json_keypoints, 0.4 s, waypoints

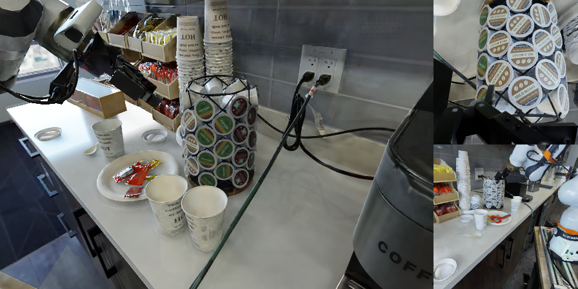R 441 -272 258, 47 -53 -71, 76 65 1, 89. Camera 2 -615 456, 78 35 -52, 40 -92 -3
{"arm": {"points": [385.2, -207.5, 342.4, 399.8, -307.0, 257.4, 482.2, -236.3, 258.2]}}

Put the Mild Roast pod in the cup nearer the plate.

{"arm": {"points": [414.9, -248.0, 329.9, 430.7, -346.9, 244.4, 511.8, -274.8, 244.9]}}
